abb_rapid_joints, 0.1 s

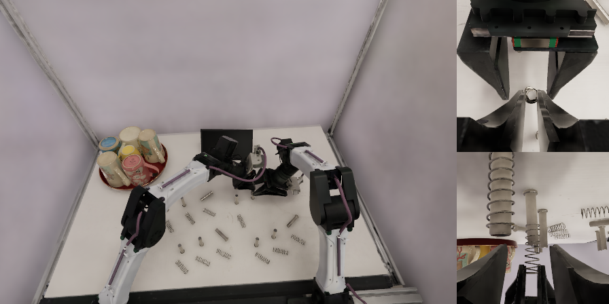R joints 5 121 91 -59 -29 95, 397 -157 66, -1 49 -87, -100 0 1, 46. L joints -40 137 120 -28 40 30, 394 -142 96, -3 -81 -58, -100 0 6, 15. Camera -105 -46 859, 66 -1 -75, -5 -100 -3
T_ROB_R: MoveAbsJ [4.8,120.9,91.4,-59.1,-28.9,95.1], vmax, fine, tool0;
T_ROB_R: g_MoveTo 46.3;
T_ROB_L: MoveAbsJ [-39.7,137.1,119.7,-27.8,40.2,29.8], vmax, fine, tool0;
T_ROB_L: g_MoveTo 14.9;

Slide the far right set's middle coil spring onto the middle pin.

T_ROB_R: MoveAbsJ [3.2,120.4,94.2,-64.2,-28.7,93.2], vmax, fine, tool0;
T_ROB_R: g_MoveTo 45.7;
T_ROB_L: MoveAbsJ [-39.7,138.8,119.3,-27.5,40.7,29.9], vmax, fine, tool0;
T_ROB_L: g_MoveTo 13.1;
